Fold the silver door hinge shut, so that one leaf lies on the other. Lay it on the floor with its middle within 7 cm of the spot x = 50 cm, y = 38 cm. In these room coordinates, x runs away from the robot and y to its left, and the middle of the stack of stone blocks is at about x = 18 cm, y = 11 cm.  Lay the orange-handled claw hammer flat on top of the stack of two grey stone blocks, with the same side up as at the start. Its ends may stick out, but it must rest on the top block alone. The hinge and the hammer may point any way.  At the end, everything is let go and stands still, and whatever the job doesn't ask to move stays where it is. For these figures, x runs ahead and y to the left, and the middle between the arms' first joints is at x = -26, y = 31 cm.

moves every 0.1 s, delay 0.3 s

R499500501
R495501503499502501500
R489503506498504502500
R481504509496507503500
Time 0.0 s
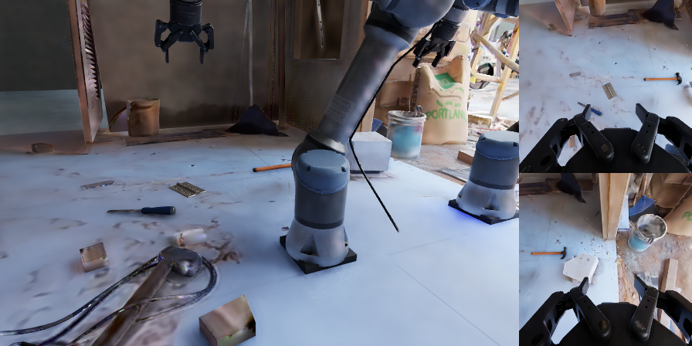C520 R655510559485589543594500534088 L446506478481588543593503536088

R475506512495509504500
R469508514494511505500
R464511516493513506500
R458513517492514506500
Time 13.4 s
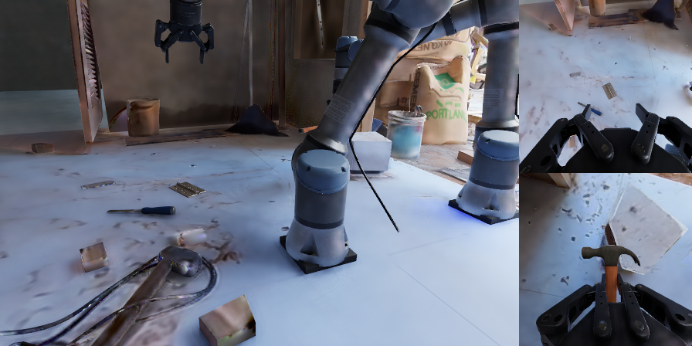C520 R585565564500600500559500419024 L446506478481588543593503536088

R542511486500485500490
R527507491500490500490
R512503496500496500490
R503501499
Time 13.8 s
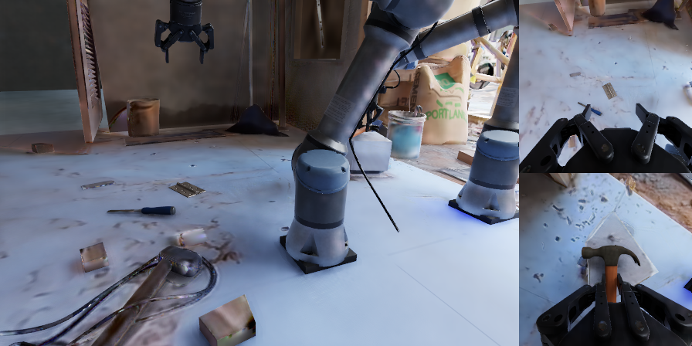C520 R608570557500600500579500439024 L446506478481588543593503536088

hold
hold
hold
R500501500
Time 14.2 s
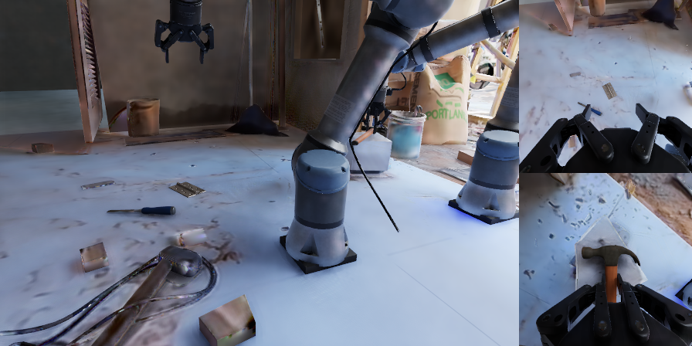C520 R612571556500600500583500444024 L446506478481588543593503536088

R500502500
R500502500
R500503500
R500503500
R500503500
R500502500
R500503500
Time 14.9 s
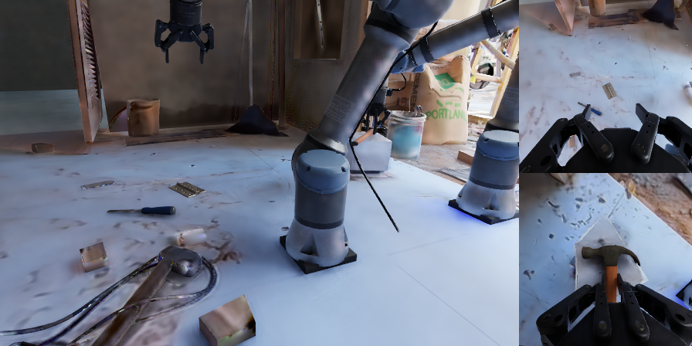C520 R612572556500600500583500444024 L446506478481588543593503536088

R500503500
R500503500
R500502500
R500502500
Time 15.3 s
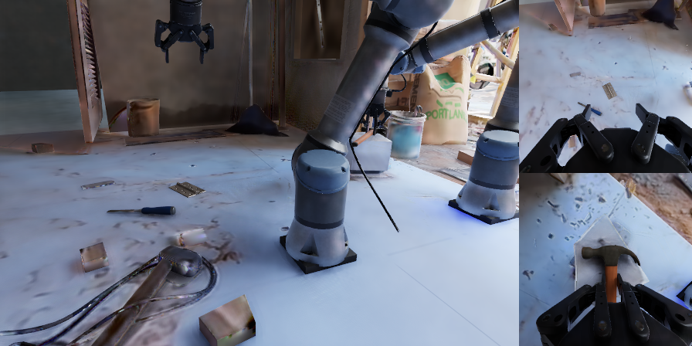C520 R612573556500600500583500444024 L446506478481588543593503536088

R500503500
R500503500
R500503500
R500502500
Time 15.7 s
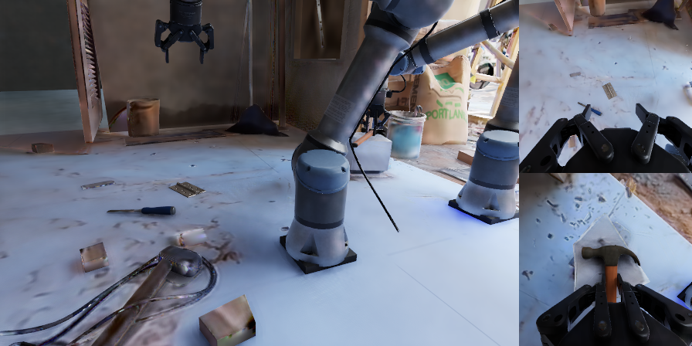C520 R612573556500600500583500444024 L446506478481588543593503536088

R500503500
R500503500
R500503500
R500500500
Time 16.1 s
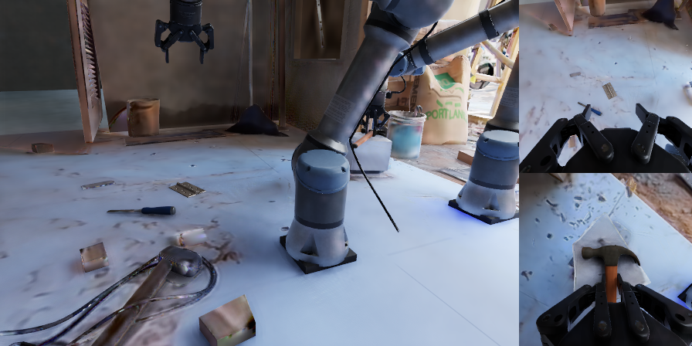C520 R612574556500600500583500444024 L446506478481588543593503536088

hold
hold
hold
R500499500500500500518
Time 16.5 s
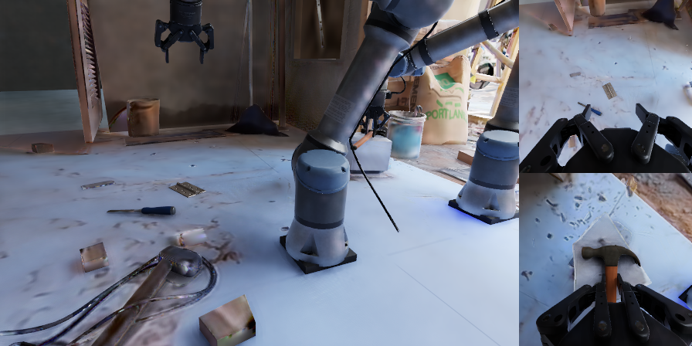C520 R612574556500600500583500444024 L446506478481588543593503536088

R500499500500500500518
R500499500500500500518
R500500500500500500511
R500484500
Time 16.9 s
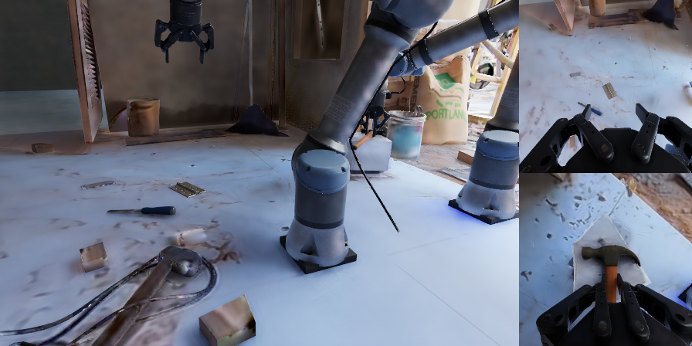C520 R612574556500600500583500444027 L446506478481588543593503536088

R500469500
R500448500
R500441500
R500443500
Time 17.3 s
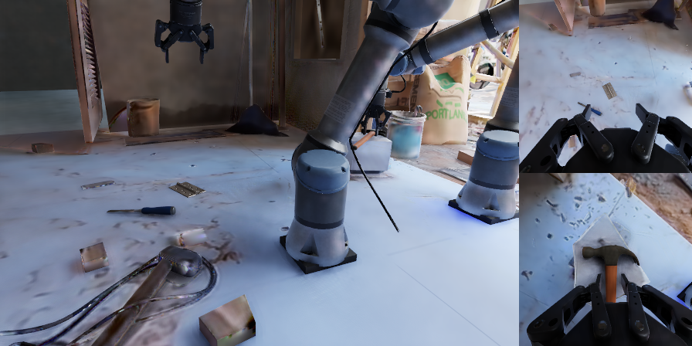C520 R612571556500600500583500444041 L446506478481588543593503536088

R500452500
R500474499
R500488500
hold
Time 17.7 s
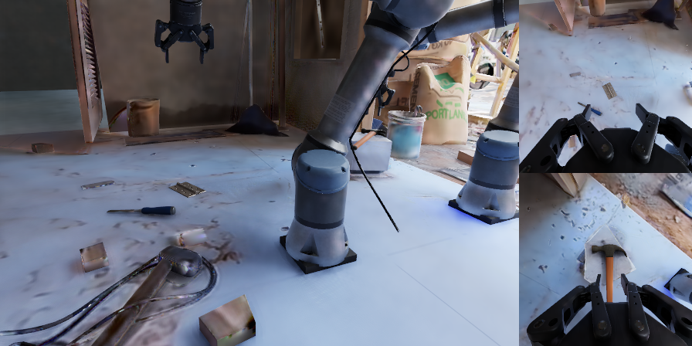C520 R612551556500600500583500444041 L446506478481588543593503536088

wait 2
L497505501499499499500
L489518505498497496500
L478538512496494491500
L469560520493491488500
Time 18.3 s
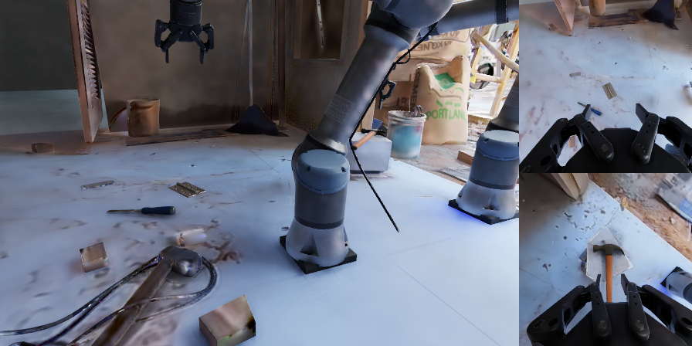C520 R612547556500600500583500444041 L446506478481588543593503536088

L466579527490488486500
L468594534488487486500
L475605540486485486500
L484611543485485488500
